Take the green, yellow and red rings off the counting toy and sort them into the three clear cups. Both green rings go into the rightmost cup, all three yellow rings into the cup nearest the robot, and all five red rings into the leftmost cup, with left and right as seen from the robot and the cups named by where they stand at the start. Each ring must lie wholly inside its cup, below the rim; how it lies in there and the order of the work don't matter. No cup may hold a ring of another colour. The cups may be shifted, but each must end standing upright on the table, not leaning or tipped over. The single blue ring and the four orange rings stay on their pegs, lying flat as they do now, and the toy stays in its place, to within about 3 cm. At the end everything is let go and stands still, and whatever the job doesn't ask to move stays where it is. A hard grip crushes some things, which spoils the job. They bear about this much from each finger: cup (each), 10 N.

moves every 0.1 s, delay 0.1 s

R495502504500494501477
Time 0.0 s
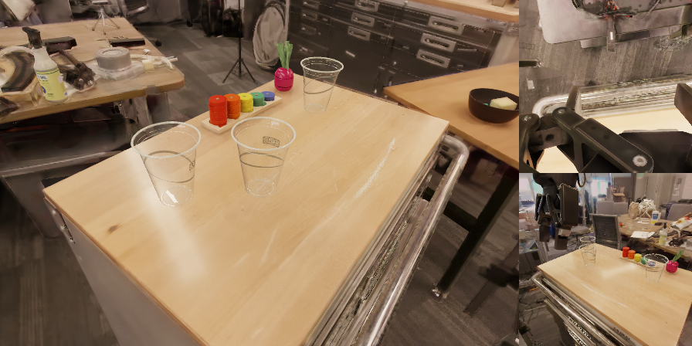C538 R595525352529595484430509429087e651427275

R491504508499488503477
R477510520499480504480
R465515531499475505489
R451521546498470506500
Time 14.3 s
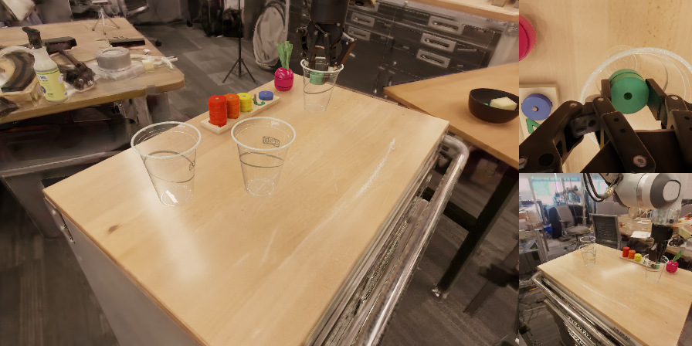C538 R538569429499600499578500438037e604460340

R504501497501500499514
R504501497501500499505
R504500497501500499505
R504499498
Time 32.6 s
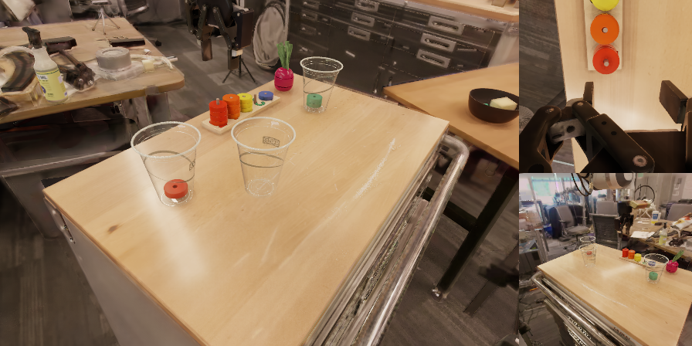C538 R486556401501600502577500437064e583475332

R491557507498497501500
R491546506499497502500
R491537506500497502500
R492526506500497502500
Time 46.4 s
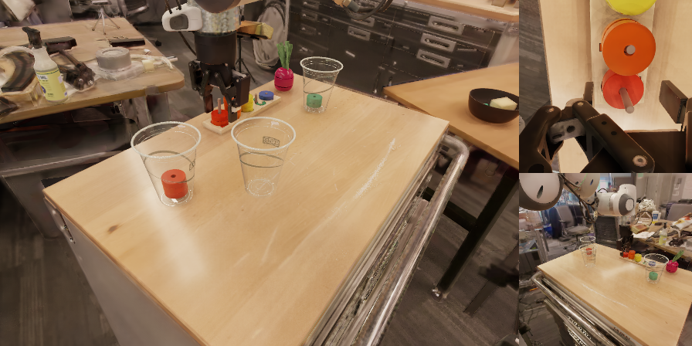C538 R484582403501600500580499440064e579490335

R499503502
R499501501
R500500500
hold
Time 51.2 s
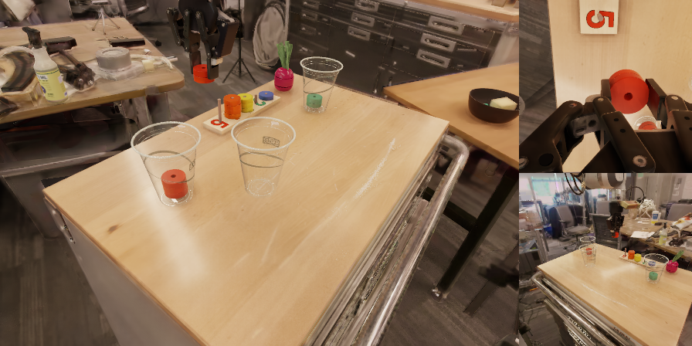C538 R479552386500600499581499441037e582471327

R485494419502503500490
R486499427502503501490
R488501442502504502490
R489502454502504502490
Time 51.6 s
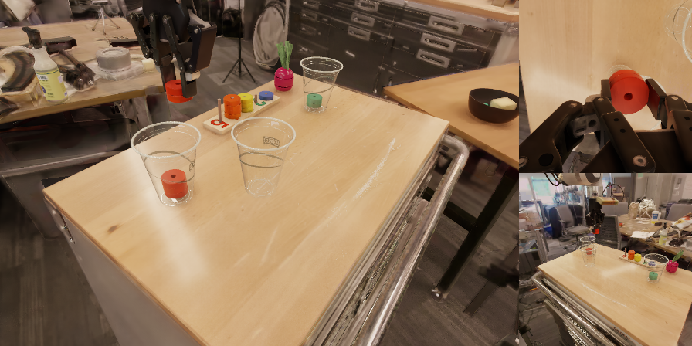C538 R475549359502600498581497442037e583460318

R491501472503504502490
R491501484503503503490
R492501496503503503490
R493501502502503503490
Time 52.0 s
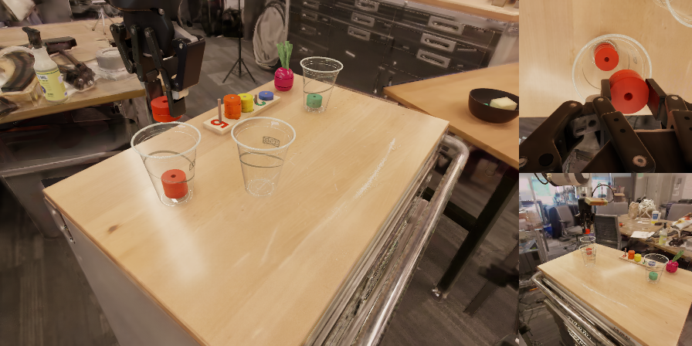C538 R474549347503600498581497442037e584457314

R493501505502503503490
R493500506502503503490
R493500506502503503490
R493500506502503503490
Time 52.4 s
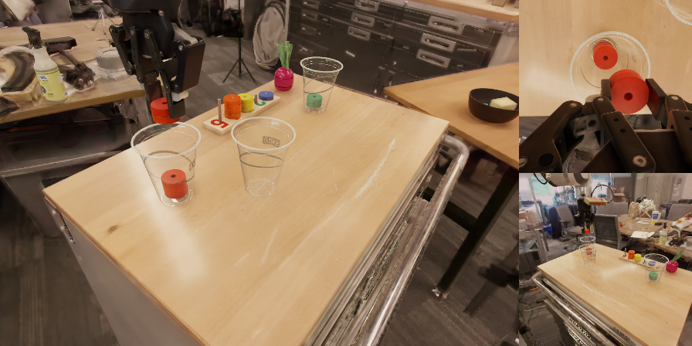C538 R474550347502600498581497441037e584457313

R494501505502503502490
R496501504
R498501503
R499501503
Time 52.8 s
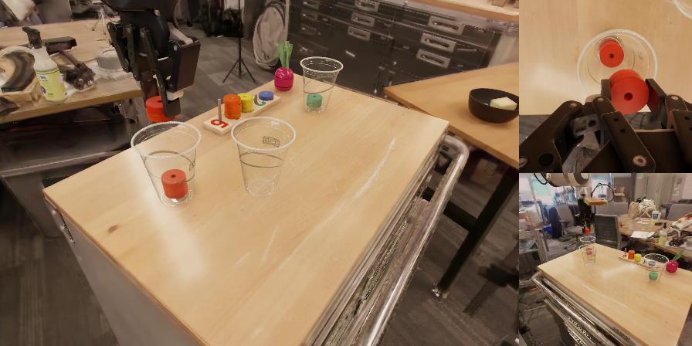C538 R472549347500600499579499439037e584457313

R500501503
R500501502
R500501502
hold
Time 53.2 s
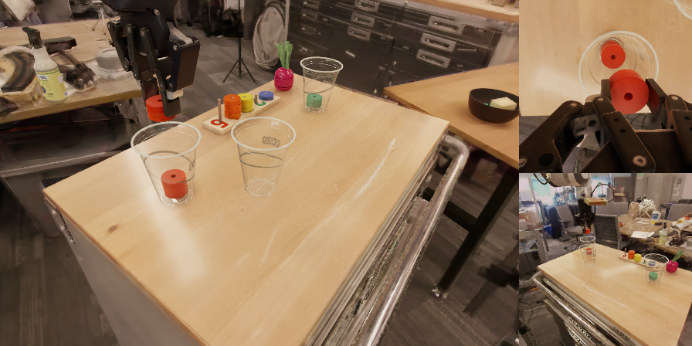C538 R472549348500600500579500439037e584457314

hold
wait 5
R499507500
R499512500
R499525500
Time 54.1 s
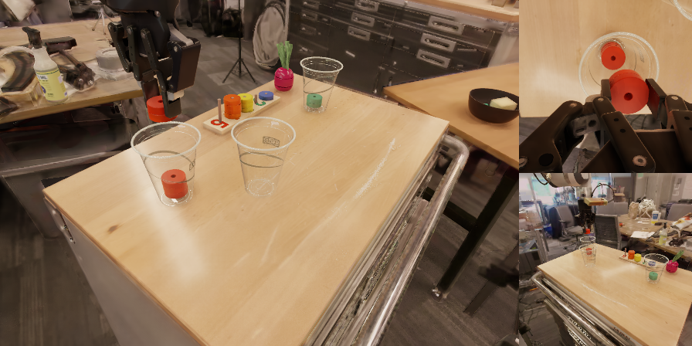C538 R472550348500600500579500439037e583457314

R499536500
R499540500
R499541500
R499534500
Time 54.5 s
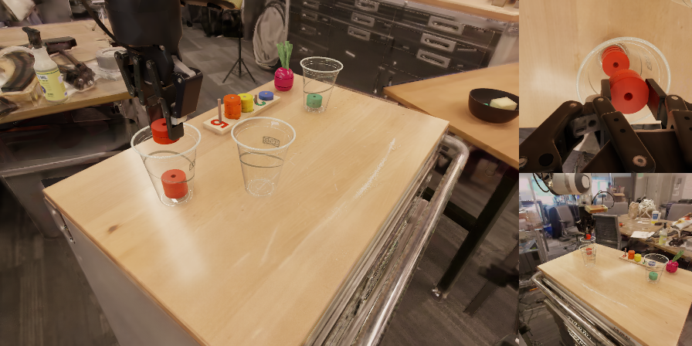C538 R472560348500600500579499439037e582460315

R499527500
R499517500
R499510500
R499504500
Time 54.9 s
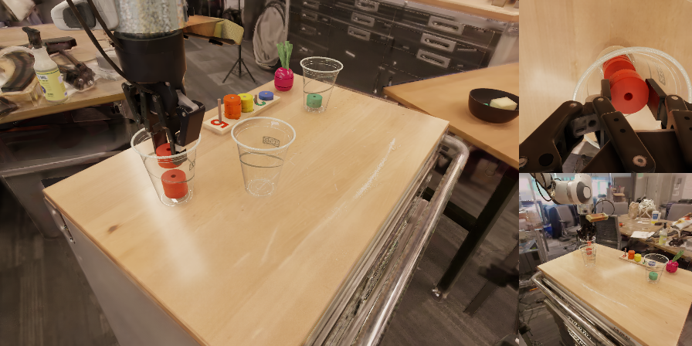C538 R472569348500600499579499439037e580463316

hold
hold
hold
R500500500501500500514
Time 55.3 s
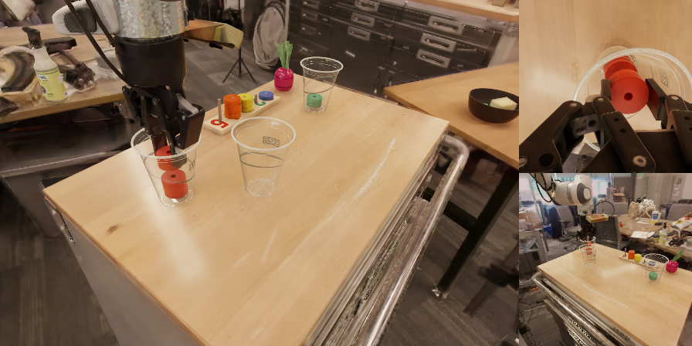C538 R472569348500600499579499439037e580463316

R500500500501500500505
R500500500500500500505
hold
hold
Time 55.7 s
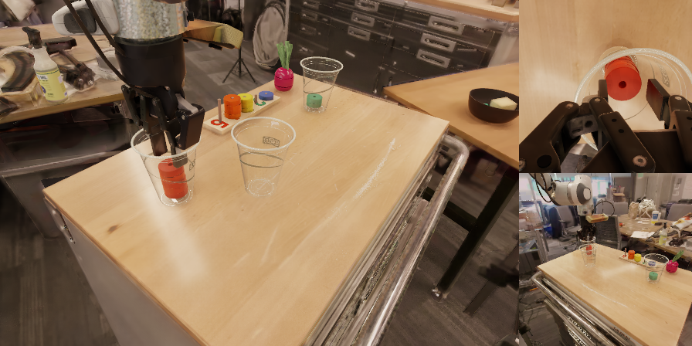C538 R472569348500600500579500439042e580463316

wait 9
R500493499
R500486499
R501469499
R501453499
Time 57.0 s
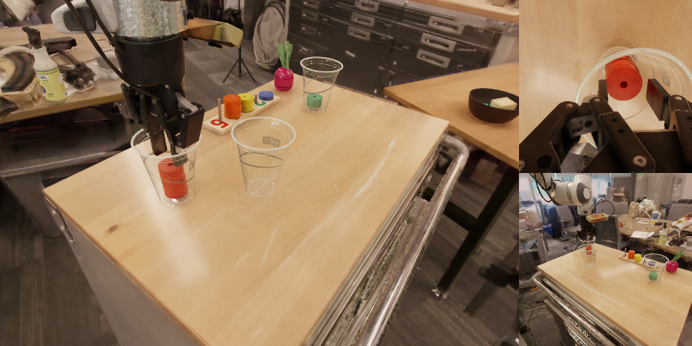C538 R471568348500600500579501439042e580463316

R506445506
R510444513
R519460534
R527476554498498498500
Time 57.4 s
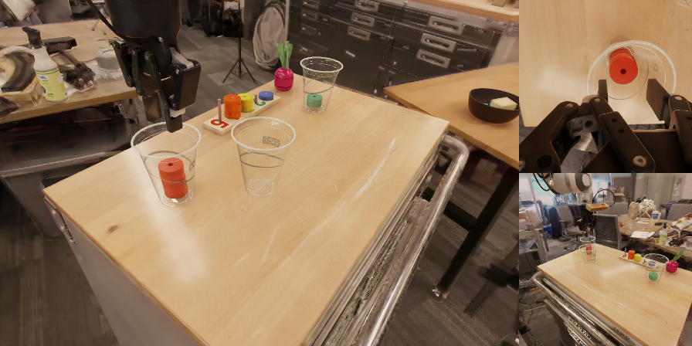C538 R471554351498600502579502438042e583459315

R534491572497498498522
R536499581497498498522
R535501583496498499520
R531503582496497499511
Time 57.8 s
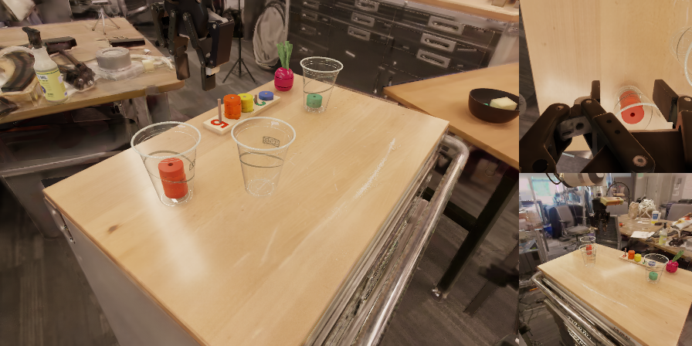C538 R481549373500600503578502438057e587458320

R527503578496497500500
R524504576496497500500
R520504569496497500500
R518504565496497500500
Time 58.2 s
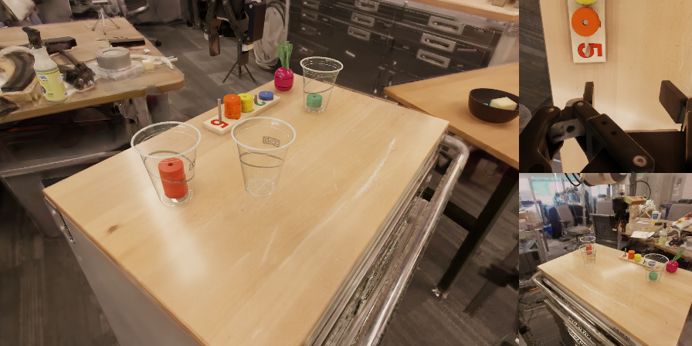C538 R491549398500600503578502438064e588464329

R513516555497498500500
R510528548497498501500
R506545535497498501500
R504557525497498501500
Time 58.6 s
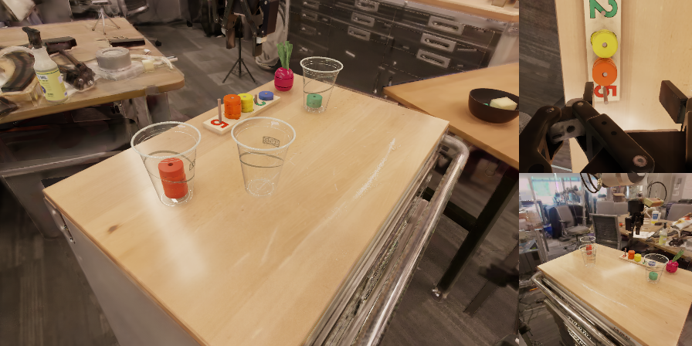C538 R496553414501600503579501438064e587474336

R501558516497498501500
R498554512498498502500
R496543509499498502500
R496534508499498502500
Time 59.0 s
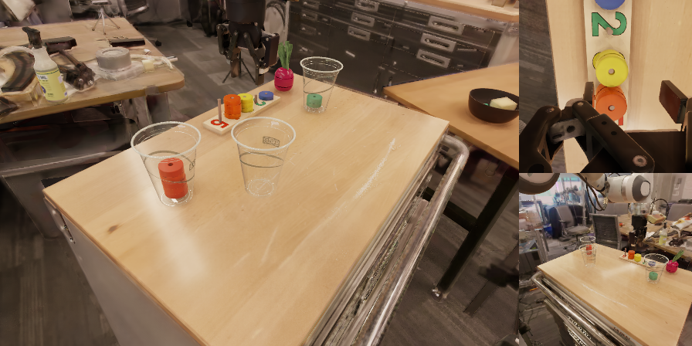C538 R498569417502600500579499438064e586483340

R497523508
R497516508
R498510508
R498506508
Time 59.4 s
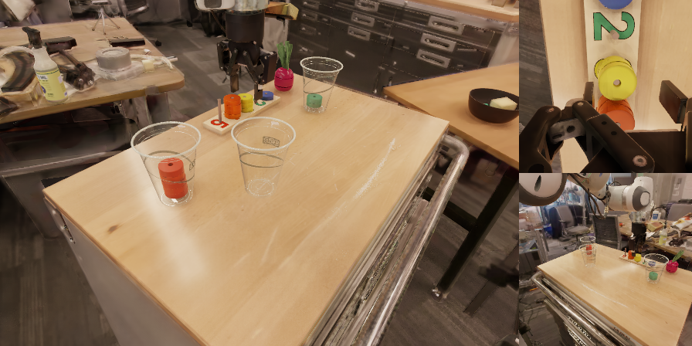C538 R497576417502600500579498439064e585487341

R498504507
R498503507
R499504507
R499504506
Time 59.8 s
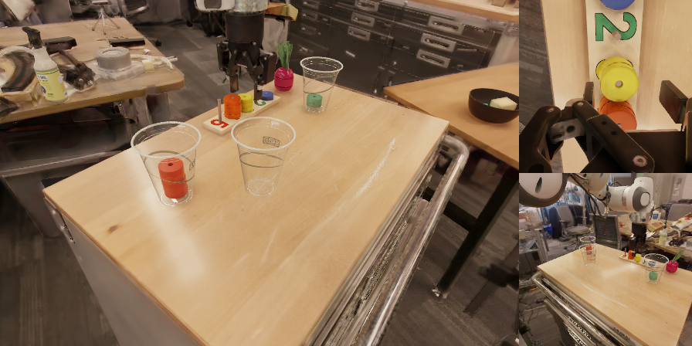C538 R497576418502600500579499439064e585488341

R499504506
R500503504
R499502502
hold
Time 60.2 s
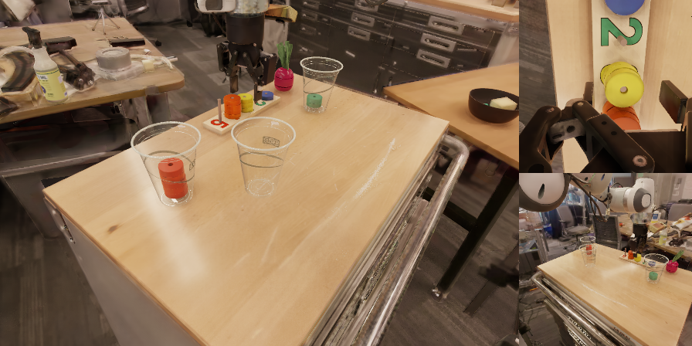C538 R497577419501600500580499440064e585490341

R499499499
R499498498
R499498497
R499499497
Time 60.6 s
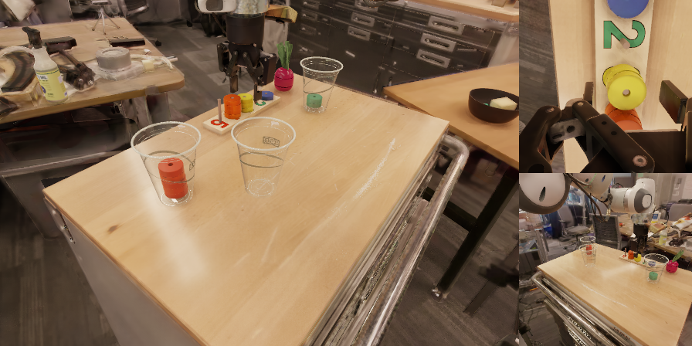C538 R497577420500600500580500440064e585490341

R500500497
R501500498
R502500499
R502500499
